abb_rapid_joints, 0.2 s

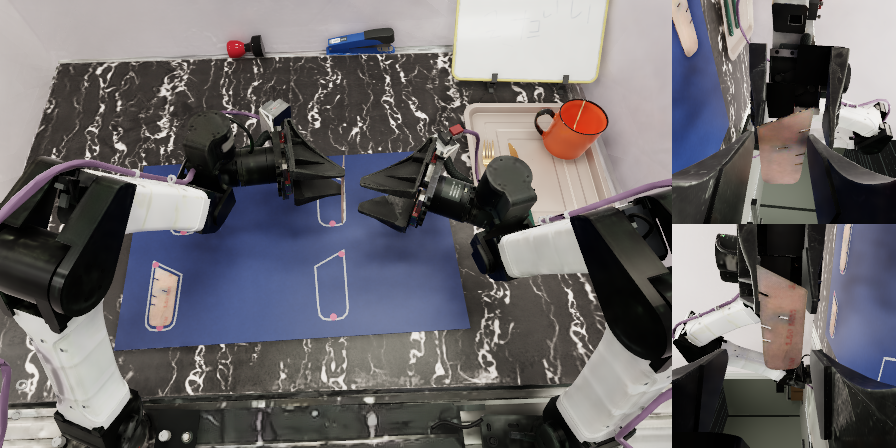R joints 17 109 38 70 -51 90, 330 -41 146, 36 93 -1, -2 0 -100, 68. L joints -18 117 56 54 61 -86, 363 13 138, 19 -98 -8, 6 -7 100, 39. Camera 2 -1 702, 44 2 -90, 2 -100 -1
T_ROB_R: MoveAbsJ [17.4,109.2,37.9,70.2,-51.4,90.3], vmax, fine, tool0;
T_ROB_R: g_MoveTo 68.0;
T_ROB_L: MoveAbsJ [-18.1,117.4,55.8,54.3,60.6,-85.9], vmax, fine, tool0;
T_ROB_L: g_MoveTo 39.5;

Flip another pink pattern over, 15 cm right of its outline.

T_ROB_R: g_MoveTo 68.3;
T_ROB_L: MoveAbsJ [-17.1,119.7,54.4,66.7,62.9,-92.5], vmax, fine, tool0;
T_ROB_L: g_MoveTo 34.1;
